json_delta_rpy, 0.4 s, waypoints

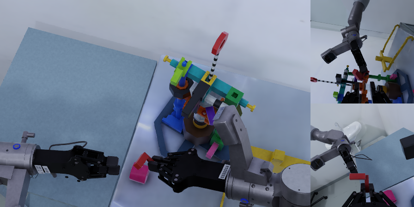R 353 46 178, 2 95 -31, 87 -17 -47, 7. L 327 118 179, 21 -98 4, -17 -8 -98, 21. Camera 104 -29 1031, 39 12 -91, 29 -96 0

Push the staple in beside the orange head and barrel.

{"right": {"position": {"x": 2.2, "y": -1.6, "z": 2.8}, "rotation": {"roll": -23.2, "pitch": -7.5, "yaw": 3.4}, "grip": 0.00}, "left": {"position": {"x": 1.3, "y": 0.3, "z": -0.4}, "rotation": {"roll": -0.1, "pitch": -0.1, "yaw": -0.1}}}
